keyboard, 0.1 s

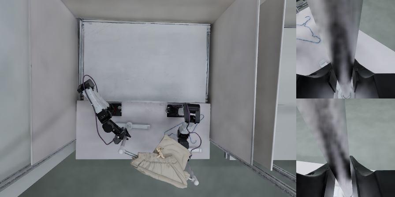R 323 1187 -525, 19 5 -98, -97 12 -19, 24. L -117 1119 -319, 72 13 -69, -70 8 -71, 21. Camera 1372, 3 100 -2, 100 -3 0

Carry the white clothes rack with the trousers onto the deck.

R> x23 L> x21
